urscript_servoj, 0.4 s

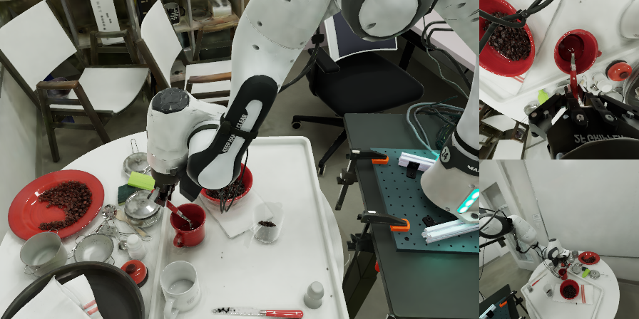R joints 3 52 -4 -103 -5 165 29, 675 -12 124, 19 -8 -98, 38 93 0, 17. Camera 461 573 875, 3 -70 -71, -100 -5 0
servoj([0.0586, 0.9012, -0.0696, -1.7902, -0.0946, 2.8793, 0.5083])
rq_move(202)

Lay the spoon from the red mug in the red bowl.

servoj([0.0537, 0.8582, -0.0661, -1.7981, -0.0903, 2.8403, 0.4991])
rq_move(255)
